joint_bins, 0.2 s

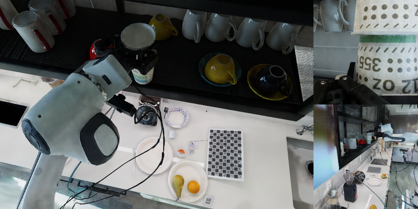R joints 78 -33 -79 -88 -60 158 28, 696 -274 815, 95 -23 -21, 23 97 0, 83. Camera 321 -417 1199, 46 13 -88, 25 -97 -1

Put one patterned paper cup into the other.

124 128 128 122 124 133 133 240
